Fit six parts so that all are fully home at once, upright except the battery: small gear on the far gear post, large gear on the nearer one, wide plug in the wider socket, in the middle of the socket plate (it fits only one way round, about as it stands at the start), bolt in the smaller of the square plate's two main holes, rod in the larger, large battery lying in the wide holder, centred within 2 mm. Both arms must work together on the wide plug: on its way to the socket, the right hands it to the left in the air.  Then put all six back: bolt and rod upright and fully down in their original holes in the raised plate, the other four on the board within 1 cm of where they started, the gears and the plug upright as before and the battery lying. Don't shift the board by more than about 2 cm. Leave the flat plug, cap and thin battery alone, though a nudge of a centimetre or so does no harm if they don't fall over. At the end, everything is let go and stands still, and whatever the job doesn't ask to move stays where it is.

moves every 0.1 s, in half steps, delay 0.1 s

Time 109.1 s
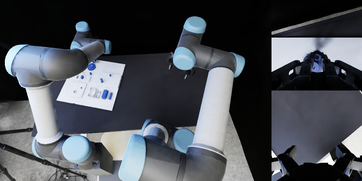C560 R551681378500600500576500436085 L420742453499600500598500480014

L521486486
L540490471
L578508443
L597520426
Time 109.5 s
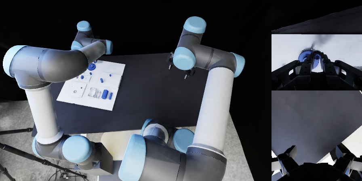C560 R551681378500600500576500436085 L426741449499600500598500480014

L592530429
L568530449
L533518478
L514508490
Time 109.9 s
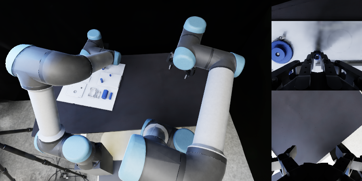C560 R551681378500600500576500436085 L440748438499600500598501480014

hold
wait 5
L500504500
L500508500
L500508500
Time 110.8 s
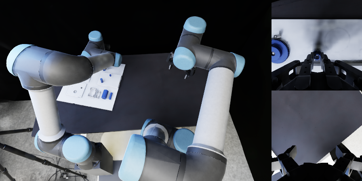C560 R551681378500600500576500436085 L440748438500600501598500480014

L500506500
L500504500500500500515
L500504500500500500515
L500504498500500500515
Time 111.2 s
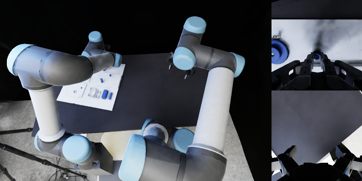C560 R551681378500600500576500436085 L440748438500600501598500480022

L500504498498500500507
hold
hold
hold
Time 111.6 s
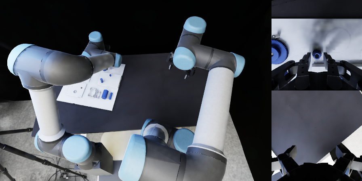C560 R551681378500600500576500436085 L440749438500600500598500480029

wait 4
L500498500
hold
L500490502
L500480502
L491470504
L480464507
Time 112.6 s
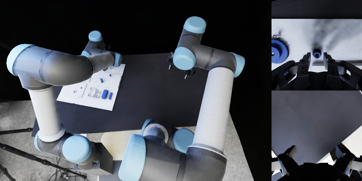C560 R551681378500600500576500436085 L440747438500600500598500480029

L440474519502500500521
L403486529502500500521
L382496533502500500520
L386496532500500500507
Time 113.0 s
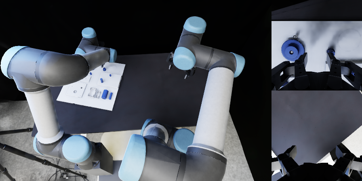C560 R551681378500600500576500436085 L425744442500600500598500480050

L425498521
L459500513
L491500502
L497500504
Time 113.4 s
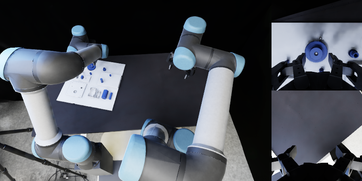C560 R551681378500600500576500436085 L415744445500600500598500480050

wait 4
L500508500
L500518500
L500526500
L500528498
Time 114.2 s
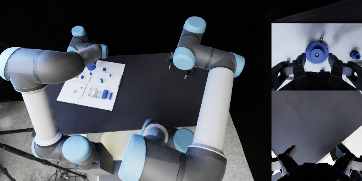C560 R551681378500600500576500436085 L415746445500600500598500480050

L498522498500500500494
L498516498500500500494
L500508498500500500487
L501506496500500500493
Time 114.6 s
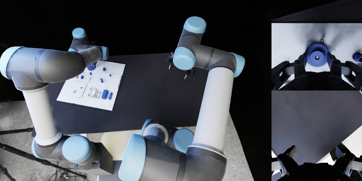C560 R551681378500600500576500436085 L415748445500600501598500480043

L501504496500500500493
L500504498
hold
hold
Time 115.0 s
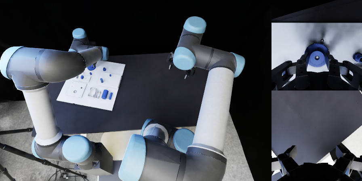C560 R551681378500600500576500436085 L415749445500600501598500480037

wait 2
L500498500500500500463
L500496500500500500463
L500496500500500500464
L500494502500500500469
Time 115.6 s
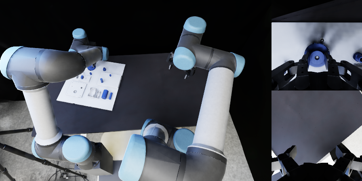C560 R551681378500600500576500436085 L415749445500600501598500480031

L500484502500500500469
L500474502500500500469
L500456500
L500444502
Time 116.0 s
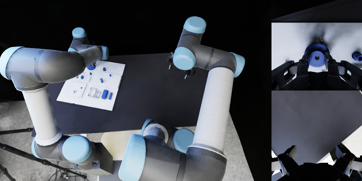C560 R551681378500600500576500436085 L415746445500600500598500480031

L506452501
L509470504
L549488501
L581494501
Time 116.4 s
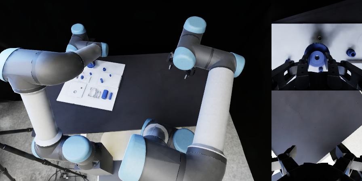C560 R551681378500600500576500436085 L417741445500600500598500480031

L631496497
L649498497
L649508495
L633520496
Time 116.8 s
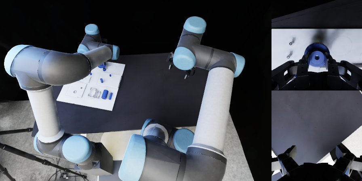C560 R551681378500600500576500436085 L443741444500600500598500480031

L584532499
L547536500
L510526502
L504516499
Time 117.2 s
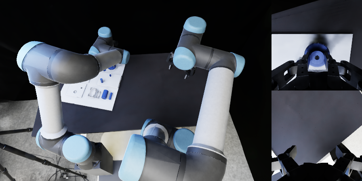C560 R551681378500600500576500436085 L454747444500600501598500480031

L500504500
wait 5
L500504500
L500508500
L500508500
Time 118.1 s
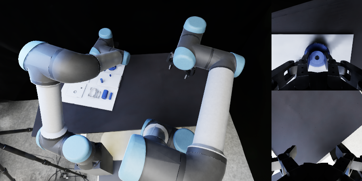C560 R551681378500600500576500436085 L454748444500600501598500480030

L500506500
L500502500500500500514
L500502500500500500514
L500502500500500500514
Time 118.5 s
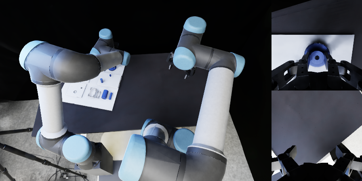C560 R551681378500600500576500436085 L454749444500600501598500480036

L500500500500500500508
L500490498
L500480498
L489466494
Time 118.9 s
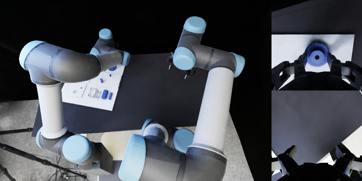C560 R551681378500600500576500436085 L454748443500600500598500480044

L477458492
L434466472502500500488
L400480455502500500488
L365492437500500500488
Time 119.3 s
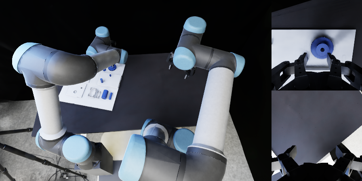C560 R551681378500600500576500436085 L444743439499600500598501480033

L357492435
L350494432
L352494432
L369494439
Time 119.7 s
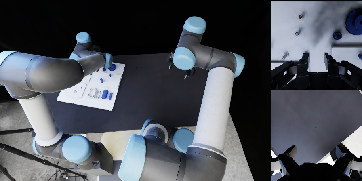C560 R551681378500600500576500436085 L418743427499600500598501480032

L386494447
L430494469
L462494483
L491494496
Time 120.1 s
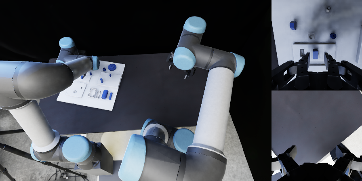C560 R551681378500600500576500436085 L403743420499600500598501480032

L494496497
L498496500
L500496500
L500494502
L500494502
hold
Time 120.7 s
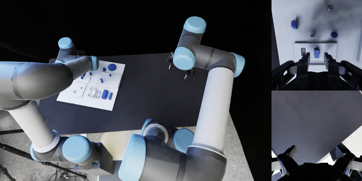C560 R551681378500600500576500436085 L403743420499600500598501480032

hold
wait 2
L500510500500496500500
L498520500500492500500
L498530500500492500500
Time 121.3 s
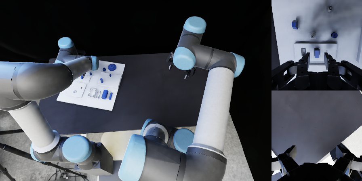C560 R551681378500600500576500436085 L403744420500600500598501482032

L498532498
L500528498500500500495
L500520498498500500495
L500512498498500500488
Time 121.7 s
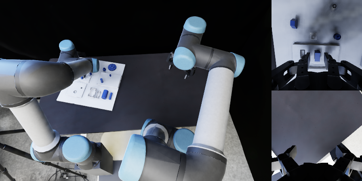C560 R551681378500600500576500436085 L402747420500600501599501483027

L500508498498500500492
L500506498500500500493
L500506498
L500506498
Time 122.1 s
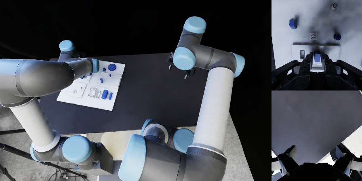C560 R551681378500600500576500436085 L402748420500600501599500483019

hold
hold
hold
hold
L500498500500500500481
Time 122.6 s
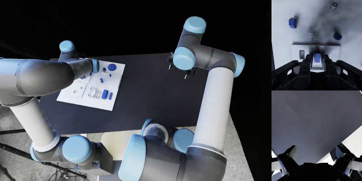C560 R551681378500600500576500436085 L402748420500600501599500483019

L500496500500500500481
L500494500500500500482
L500494500500500500489
L500488500500500500489
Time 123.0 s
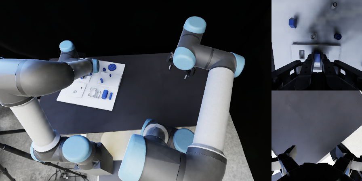C560 R551681378500600500576500436085 L402748420500600500599500483011

L500482500500500500489
L500466502
L500452502
L502456502
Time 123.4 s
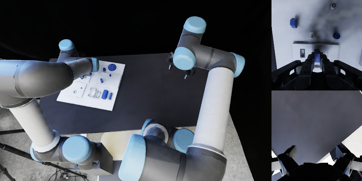C560 R551681378500600500576500436085 L402744419500600500599500483011

L504466503
L533484510
L562488515
L607494524
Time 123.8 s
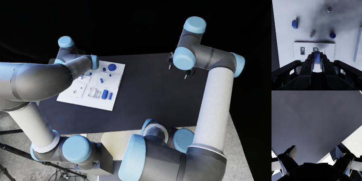C560 R551681378500600500576500436085 L407741420500600500599500483011

L633496528502498500490
L650498534
L650498534502496500490
L650500534
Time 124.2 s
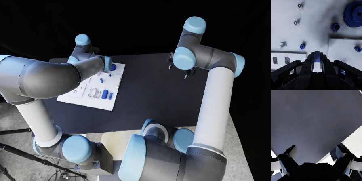C560 R551681378500600500576500436085 L432741425500600500599500485011

L653500532
L649510531500498500490
L643518530
L608526522
